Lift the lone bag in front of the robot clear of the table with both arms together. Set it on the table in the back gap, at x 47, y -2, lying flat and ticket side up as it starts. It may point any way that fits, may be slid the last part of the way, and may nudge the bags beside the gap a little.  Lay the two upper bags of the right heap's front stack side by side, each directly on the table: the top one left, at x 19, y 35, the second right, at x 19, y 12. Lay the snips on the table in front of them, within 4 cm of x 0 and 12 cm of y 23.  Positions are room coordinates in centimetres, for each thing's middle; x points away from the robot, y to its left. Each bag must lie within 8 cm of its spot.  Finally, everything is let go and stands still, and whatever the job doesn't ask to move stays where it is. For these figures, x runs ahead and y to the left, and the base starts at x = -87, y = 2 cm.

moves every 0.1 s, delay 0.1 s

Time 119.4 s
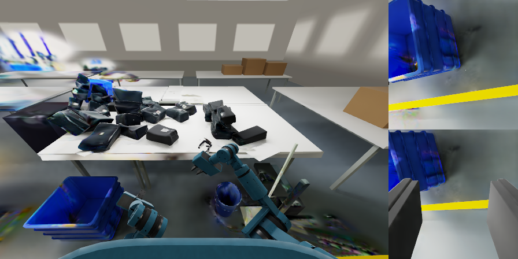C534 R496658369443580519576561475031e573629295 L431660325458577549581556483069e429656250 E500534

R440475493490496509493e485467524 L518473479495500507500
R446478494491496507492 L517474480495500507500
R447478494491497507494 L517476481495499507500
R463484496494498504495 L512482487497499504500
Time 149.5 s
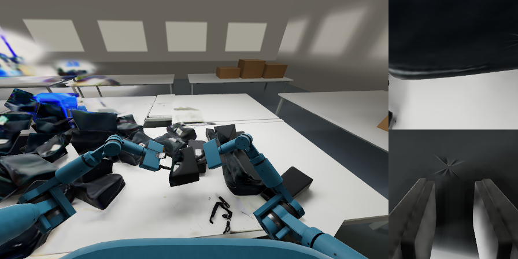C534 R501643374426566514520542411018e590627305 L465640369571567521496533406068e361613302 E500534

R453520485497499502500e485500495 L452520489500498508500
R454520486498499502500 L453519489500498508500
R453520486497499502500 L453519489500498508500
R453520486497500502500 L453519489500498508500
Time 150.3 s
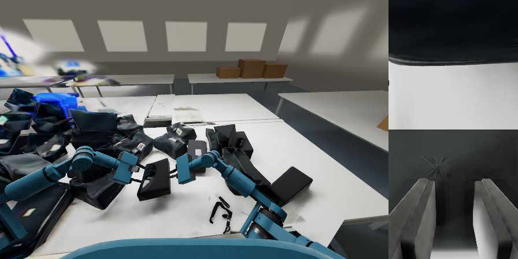C534 R461661362421561508518536408018e572625300 L425656359551582525494532406068e338608284 E500534

R462520486498500502500 L463521489500499506500
R473523488498499501500 L472523490500499504500
R489522493e500491507 L484521492
R500518497 L493518494
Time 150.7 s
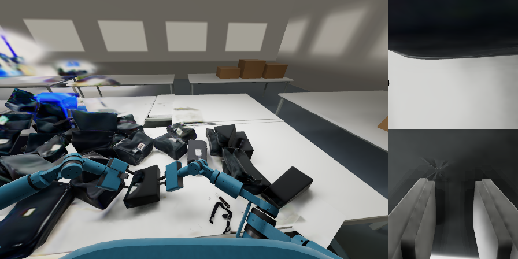C534 R449669357420559506518533407018e566622300 L412665355545585526493532406068e332606276 E500534

R503511498 L497511497e496497497
R503506499 L498506499e496494500
R502502500e507498505 L498502500
Re506497505
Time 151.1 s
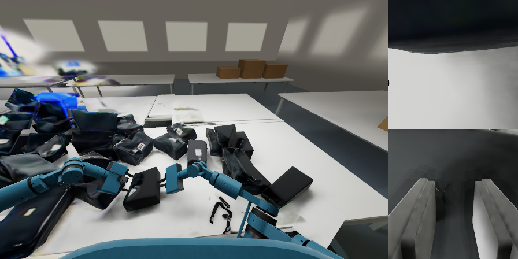C534 R450672356420559506518533407018e566621301 L412668354546585526493532405068e331605275 E500534

hold
hold
hold
R507495502500502500500 L496495503
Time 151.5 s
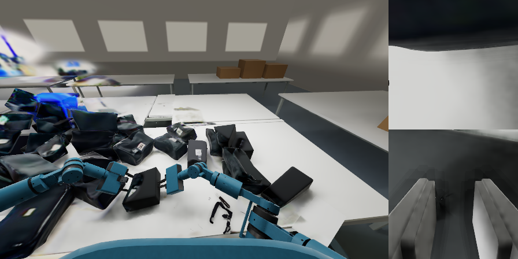C534 R450673356420560505518533407018e569621302 L412668354546585526493532405068e331604275 E500534

R514490504 L492490507500502500500
R519472507500501502500 L494472509502502500500
R520456507498500505500 L497455509504501499500
R530457509499499503500e538492519 L512460508503500497500
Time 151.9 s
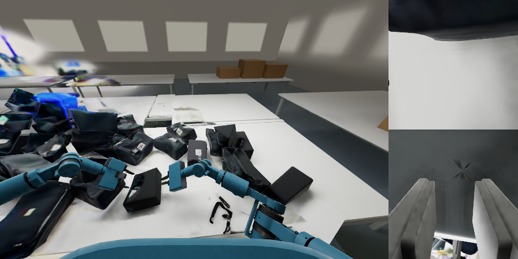C534 R457661358418557506516532407018e578622305 L410657357547584526491535407068e330601278 E500534

R538463510499500501500e542491518 L525469509501500495500
R549473511500501499500 L541481508500500493500
R555479511501501497500 L550490508499499492500
R557482512501502497500 L555494507498500491500
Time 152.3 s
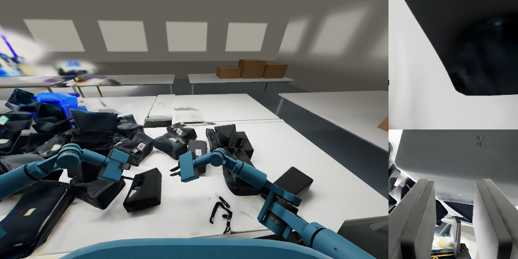C534 R476649362419558506516531406018e595620311 L425648361555579527495535407068e335602284 E500534

R557481512501502497500 L555493508499500491500
R558482511501502497500 L555494507499500491500
R557481512501502497500e532500497 L555494506499500490500
R557482512501502496500e528500496 L554494507499499490500e530516516
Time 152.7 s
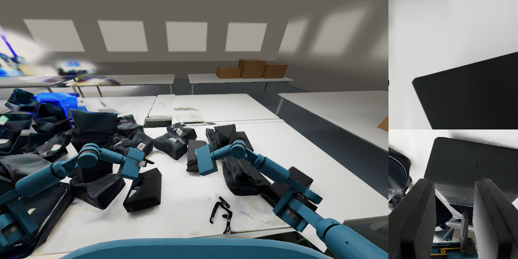C534 R501641368422562509515532406018e612618312 L448646364565571526500534406068e348611292 E500534

R556482511500502497500 L554494507499499491500e532514516
R557485510501502497500 L554494506498500492500
R557486511501502496500 L555493505498499492500
R558489510501502496500e527496495 L555492506499499492500
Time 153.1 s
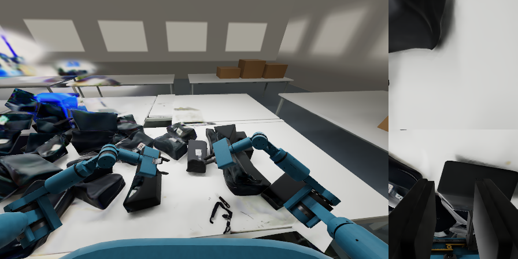C534 R524635371426566510514531406018e625616311 L471644368573563526506532405068e362618299 E500534

R558489510502503496500e524498493 L556493505498499492500
R557492508501503496500 L556493505498498492500
R558494509501502495500 L556492505498498493500
R559496509502502495500 L556492504497498493500
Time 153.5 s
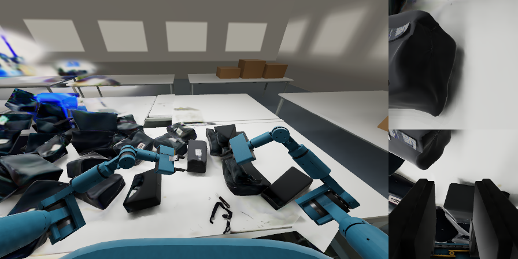C534 R548631375430570514514532406018e636614309 L494641371579556527512529405068e381624303 E500534

R559497508502503495500e522497491 L556492504497498493500e552513503
R559499508502503494500e518499490 L556492504498498493500e554511500
R558499508502503494500 L557491504497498493500
R559500508501503495500 L556492503497498493500
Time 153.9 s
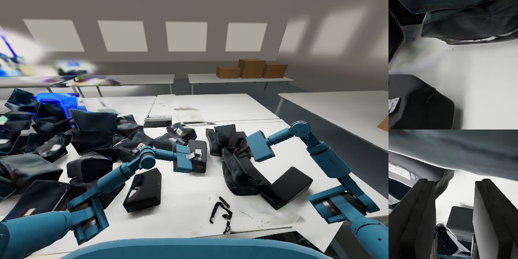C534 R573631379437576519513534407018e646611305 L517638373583548528518523405068e401627305 E500534

R559500508501503495500 L556491504498497493500
R557499507502503494500 L554492504498497494500
R554499506502503495500e513496493 L552492502498498494500
R538499505501503497500e505500496 L537494501498499495500
